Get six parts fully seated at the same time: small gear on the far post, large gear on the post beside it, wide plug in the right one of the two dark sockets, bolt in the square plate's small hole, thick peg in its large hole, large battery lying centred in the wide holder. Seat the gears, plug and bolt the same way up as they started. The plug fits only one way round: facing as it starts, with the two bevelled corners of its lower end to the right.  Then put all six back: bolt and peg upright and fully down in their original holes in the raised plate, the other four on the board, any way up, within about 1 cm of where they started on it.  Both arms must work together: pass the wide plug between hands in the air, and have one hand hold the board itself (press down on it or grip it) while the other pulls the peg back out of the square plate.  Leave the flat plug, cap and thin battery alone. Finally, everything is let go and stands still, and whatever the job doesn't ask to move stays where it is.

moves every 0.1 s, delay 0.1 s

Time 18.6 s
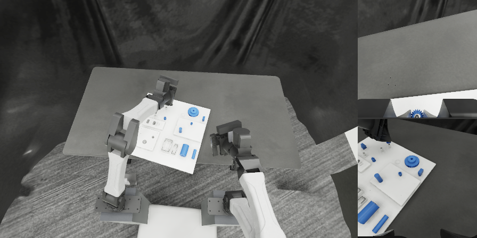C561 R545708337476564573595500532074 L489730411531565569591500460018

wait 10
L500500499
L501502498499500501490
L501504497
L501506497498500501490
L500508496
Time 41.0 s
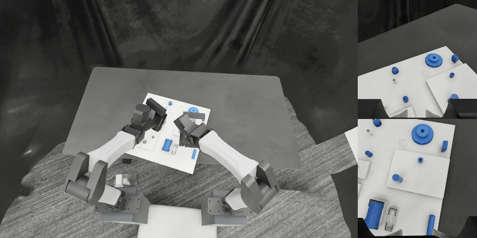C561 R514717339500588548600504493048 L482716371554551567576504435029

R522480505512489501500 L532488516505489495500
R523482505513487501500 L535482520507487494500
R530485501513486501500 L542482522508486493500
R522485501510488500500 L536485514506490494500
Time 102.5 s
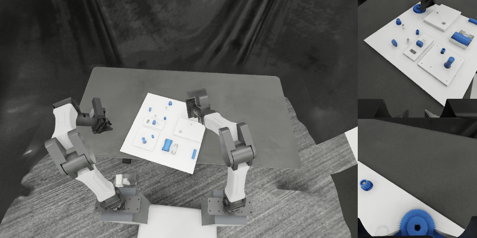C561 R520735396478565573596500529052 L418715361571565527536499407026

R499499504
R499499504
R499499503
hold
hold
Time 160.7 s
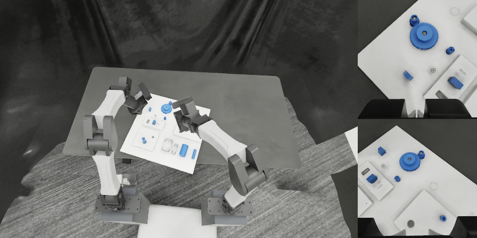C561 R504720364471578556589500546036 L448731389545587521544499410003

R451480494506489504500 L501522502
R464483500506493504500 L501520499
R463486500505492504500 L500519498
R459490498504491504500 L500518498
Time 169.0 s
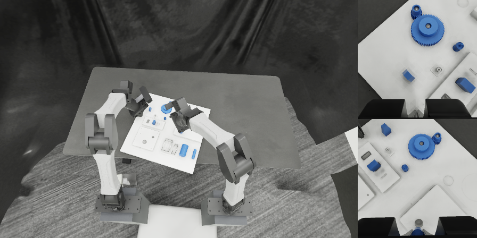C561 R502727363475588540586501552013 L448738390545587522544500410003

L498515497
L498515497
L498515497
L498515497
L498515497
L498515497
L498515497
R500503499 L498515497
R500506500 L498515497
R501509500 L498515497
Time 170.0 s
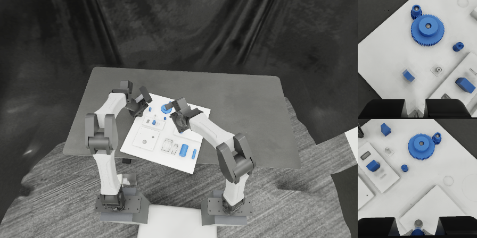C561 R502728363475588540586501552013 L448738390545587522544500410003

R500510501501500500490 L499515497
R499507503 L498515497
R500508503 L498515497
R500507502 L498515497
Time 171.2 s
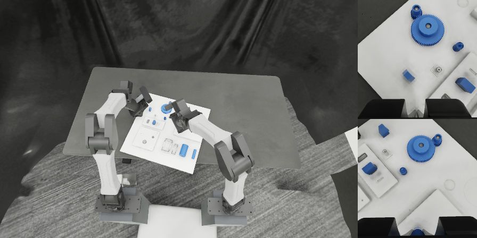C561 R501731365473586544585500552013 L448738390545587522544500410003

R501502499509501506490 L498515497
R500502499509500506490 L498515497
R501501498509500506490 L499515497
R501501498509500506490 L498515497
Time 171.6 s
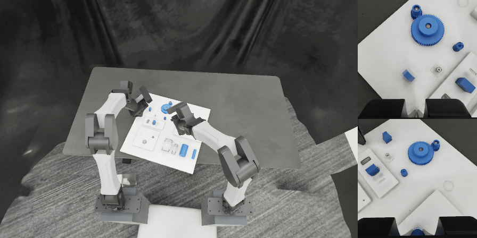C561 R501732365468579552585500552013 L448738390545587522544500410003

R501500498509500506490 L498515497
R501499498508501505490 L498515497
R502497498506501504490 L498515497
R501499499503501502490 L498515497
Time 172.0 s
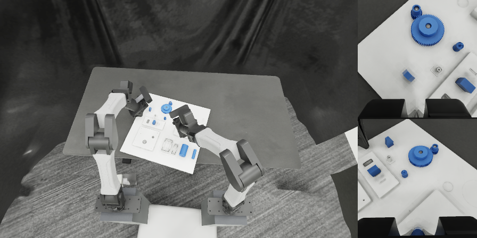C561 R502733364464572559585500552013 L448738390545587522544500410003

R501502498 L498515497
R501502498 L498515497
R501501498 L498515497
R501501498 L498515497
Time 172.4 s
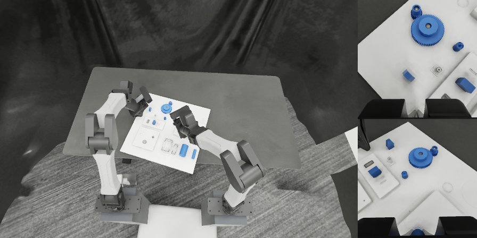C561 R502733364463571560585500552013 L448738390545587522544500410003

R501501498 L498515497
R501501498 L498515497
R501501498 L498515497
R501501498 L498515497
R501501498 L498515497
R501501498 L498515497
R501501498 L499515497
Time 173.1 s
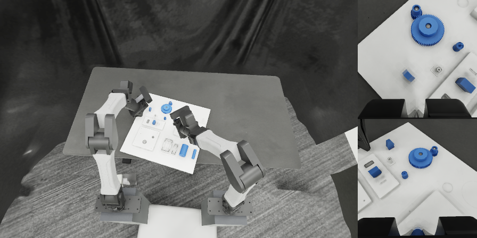C561 R502733364463570561585500552013 L448738390545587522544500410003

R501501498 L499515497
R501501498 L498515497
R501501498 L498515497
R501501498499500500517 L498506498
R501501498499500500517 L499497498
R502493496499500500517 L499481498499500500500
R501481498 L500466499
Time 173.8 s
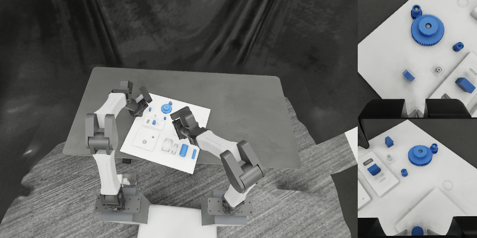C561 R502734363464571560586500552031 L448737389545587521544499410003

R502466496 L503462498502497498500
R502452496 L506463496505494496500
R501442506505499502500 L510472488507488493527
R500440516506499503500 L515480486509484491527
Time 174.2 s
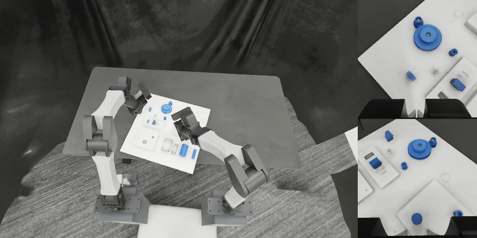C561 R505729360465574557586500551030 L448729389545586525547500412009

R501454520504495502500 L519485488511480488515
R503469518501490500500 L522485495514479487500
R502482514498483499500 L522482501517477487500
R499491513496477498500 L520479505519476487500
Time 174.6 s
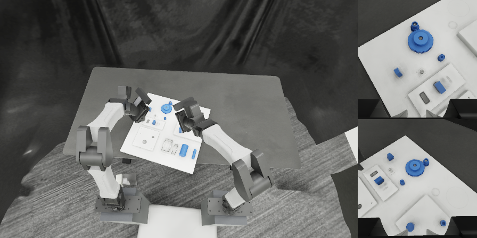C561 R506717366463572559585501553030 L453728380547580537562500422030

R497496513496472498500 L519478506520475487500
R497496513496470499500 L518477506519475487500
R496494513498468502500 L517477506519475487500
R495492514499468505500 L517477505519474487500
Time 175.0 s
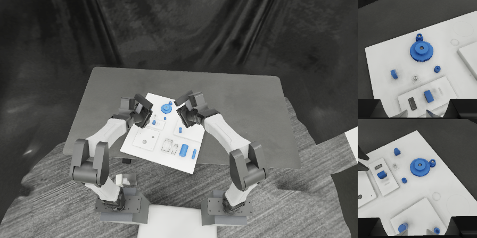C561 R508717370454576545572503569030 L459727376543569557578503437030

R495492514501468507500 L515477504518475487500
R495492514502468509500 L513478503517475487500
R495492514504468511500 L509480505515479488500
R495491515505469513500 L505484505513482490500
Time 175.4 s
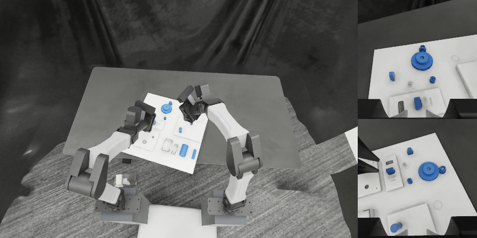C561 R509718375440575529552509585030 L465725373536557574589502455030

R495491515507471516500 L502492507510487493500
R495490515509473518500 L501499506508491495500
R493490510508479514500 L500499506506494497500
R493489511509482515500 L500500504504496498500
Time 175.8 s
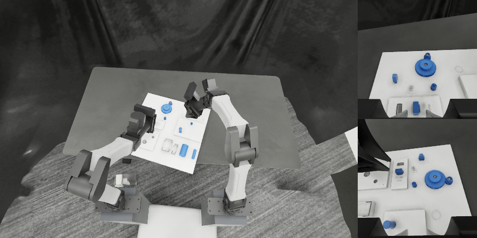C561 R510718380426566514530513595030 L466724374530549582594500465030

R492488512511484515500 L501501503502498499500
R493487514511486516500 L501502501
R496489515511488515500 L501504499
R497489516511489514500 L501505498
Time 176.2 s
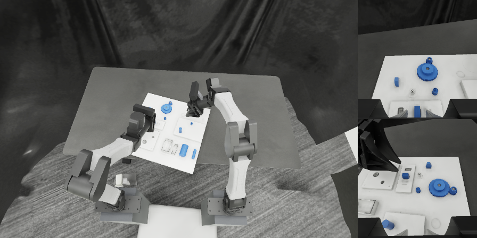C561 R510718382417556507516511598030 L466723375529546584594500467030

R496489516512490514500 L501505498
R495489513510492511500 L500504499
R496489511509493510500
R496489512509493510500
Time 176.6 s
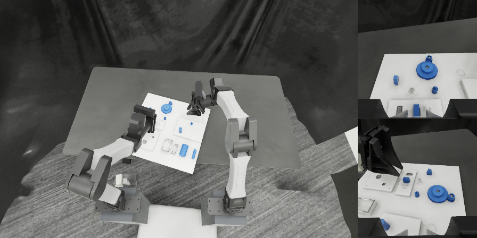C561 R510718384412547503508508599030 L466725375529547584595500467030

R496489512509495508500
R497491510507496506500
R497492508506497504500
R497492508505498503500
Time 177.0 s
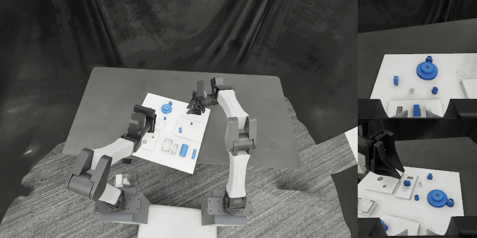C561 R510717385409542502504506600030 L466724375529546584595500468030

R497493508505498503500
R497493509506498503500
R498494507505499502500
R499497505503499502500
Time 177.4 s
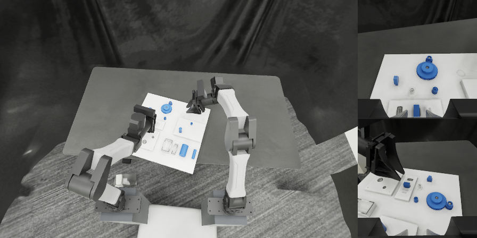C561 R509716386409541501503504600030 L466724375529546584595500468030

R500498504
R500499504
hold
hold
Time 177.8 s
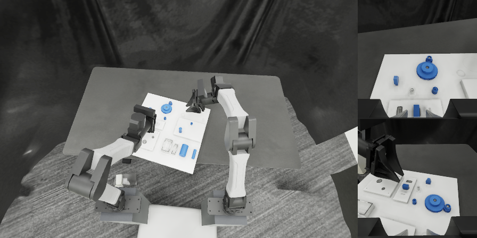C561 R509715387408539501502501600030 L466724375529546584595500468030

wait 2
L501507501
L502513503
L502514503
L501512503
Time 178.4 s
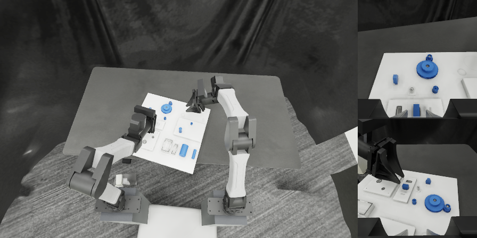C561 R509715387408539501502501600030 L466727375528547583595500468030

L502506505
L503504507
L502504506
L502504505
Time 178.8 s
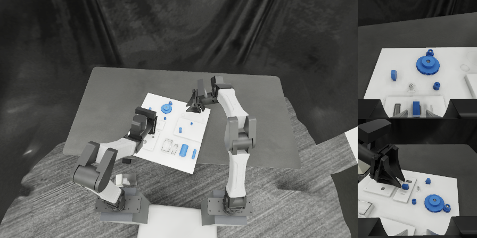C561 R509715387408539501502501600030 L466731376528548583595500468030

L502503504
L502504505
L501504504
L501502503
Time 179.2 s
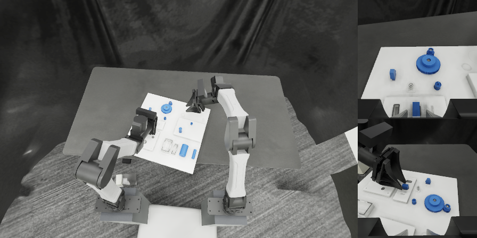C561 R509715387408539501502501600030 L467734376528548583595500468030

L501499503
L501497503
L501497503
L501498502
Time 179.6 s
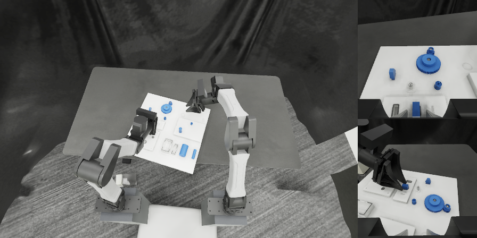C561 R509715387408539501502501600030 L467734377528547583595500468030

L501498502
L501499501
hold
L501499501500500500471
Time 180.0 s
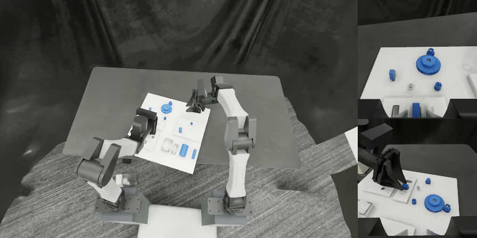C561 R509715387408539501502501600030 L467734377529547584595500468030

L500499501500500500471
L500499501500500500484
L501499501500500500491
L501499500500500500491
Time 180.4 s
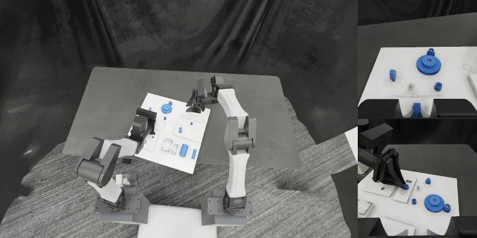C561 R509715387408539501502501600030 L467734377528546584595500468010

L501499501500500499491
L500491500
L500482500
L502476500499503501491
L504470500499505502491
L509474502497512504491
L512481502496517506491
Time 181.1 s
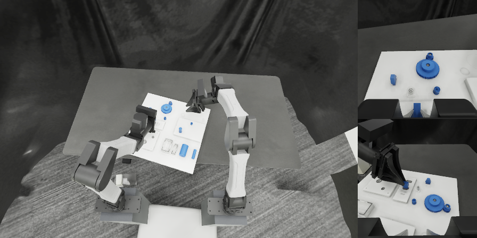C561 R509715387408539501502501600030 L468729378530547583594501466009

L514490500493522509491
L514495498491525511491
L516499496490528512491
L517503495490529511491
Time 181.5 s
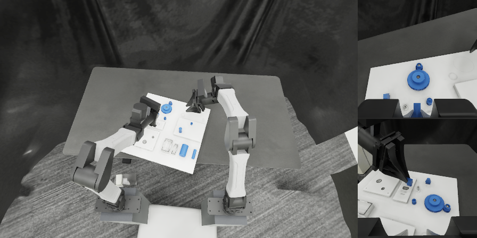C561 R509715387408539501502501600030 L472721382542551575586505449009

L517507492490530510491
L517507491490531508491
L518505491491531507491
L518501492492532505491
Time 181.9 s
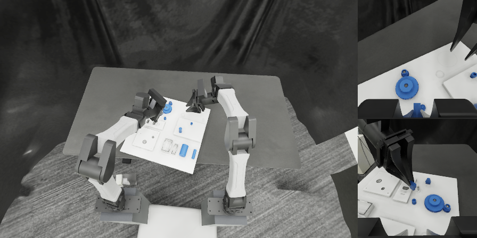C561 R509715387408539501502501600030 L478720385555559559568508428009

L519499492493532502491
L519498492493532500491
L519498491494531498491
L519497490494531496491
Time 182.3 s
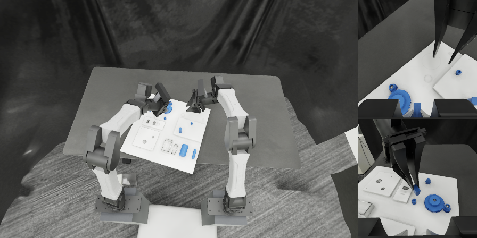C561 R509715387408539501502501600030 L484718387568562538545506411009

L519496490495530493491
L517496490496527492491
L513497489496522492491
L511497488497518492491
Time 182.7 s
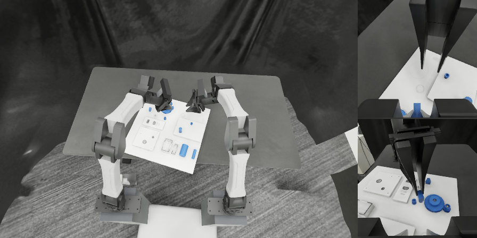C561 R509715387408539501502501600030 L490716389579558518520503402009

L510496490497515492491
L509495492498513493491
L508495495498512493491
L506496495499509494491
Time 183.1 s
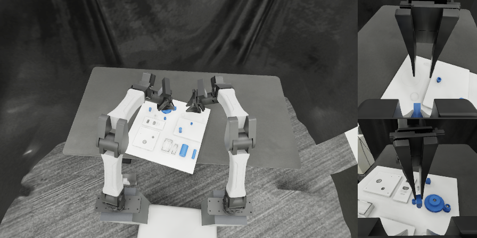C561 R509715387408539501502501600030 L494715389584553506506501400009

L505496495498508494491
L505497495498508494491
L503497497498506495491
L501498497499505497491
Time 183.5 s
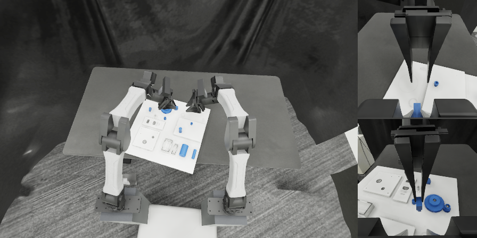C561 R509715387408539501502501600030 L496714389587549499499501400009

L499499495498503498491
L499499497
L499499498
hold
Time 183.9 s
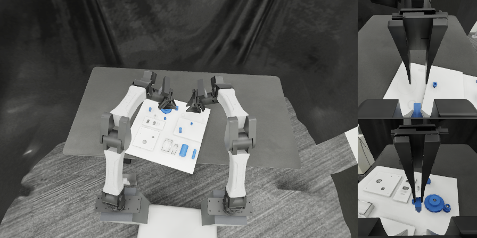C561 R509715387408539501502501600030 L496714388588548497496500400009

hold
hold
hold
hold
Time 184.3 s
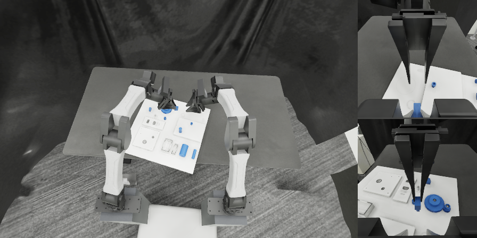C561 R509715387408539501502501600030 L496714388588547496496499400009

hold
hold
R493500500
R486500500
R479500500499500500500
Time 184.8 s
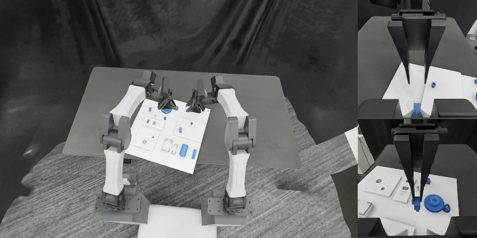C561 R509715387408539502503501600030 L496714388588547496495499400009

R477500499
R476498499
R481497499
R486496500
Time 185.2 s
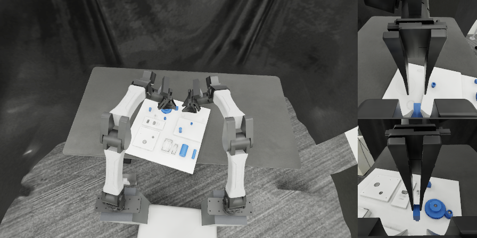C561 R503716387408539501502502600030 L496714388588547496495499400009

R488496500
R488496499
R490496498500501499500
R489495497
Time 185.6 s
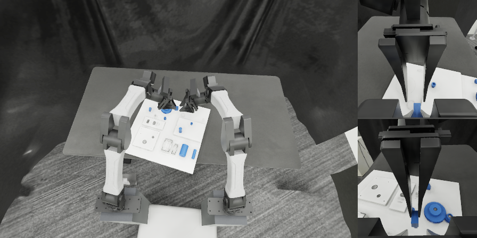C561 R500717388408539502503503600030 L496714388588547496495499400009

R488493498
R491492499
R493493498
R495493498
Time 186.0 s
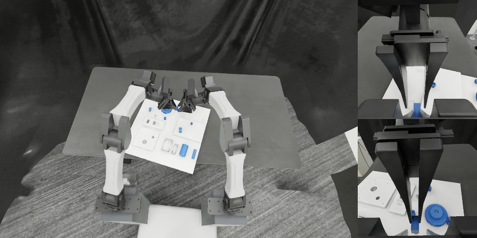C561 R498717388408539502503504600030 L496714388588547496495499400009

R496493497
R496493497
R496493497
R497492497
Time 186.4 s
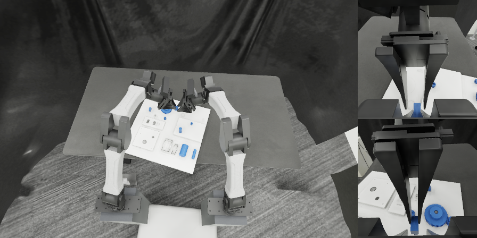C561 R498717388408540502504504600030 L496714388588547496495499400009

R498491498
R499491499
R500493500
R500496500
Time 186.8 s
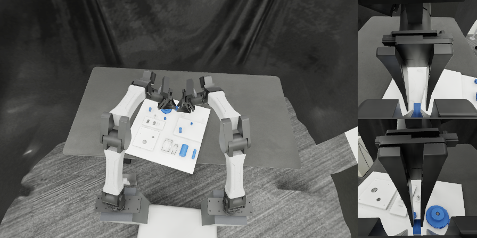C561 R497716387408540502504503600030 L496714388588547496495499400009

hold
R500502500
R500502500
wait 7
R500502500499500500470
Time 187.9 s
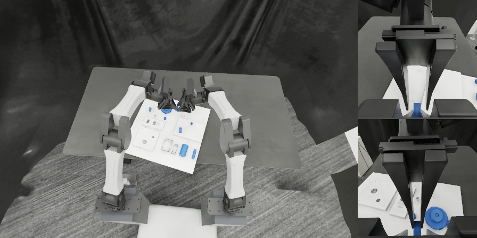C561 R497715387408540502504502600030 L496714388588547496495499400009

R500501500499500500470
R500501500499500500483
R500501500500500500491
R500501500500500500491
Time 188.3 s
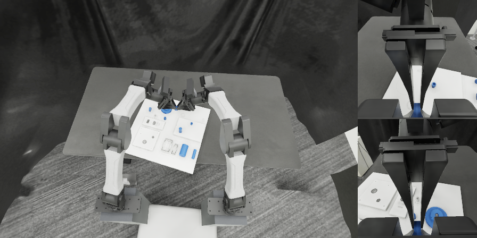C561 R497715387408540502504502600009 L496714388588547496496499400009

R500501500500500500491
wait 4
L500500499500500500519
L500500499500500500519
L500500499500500500518
hold
hold
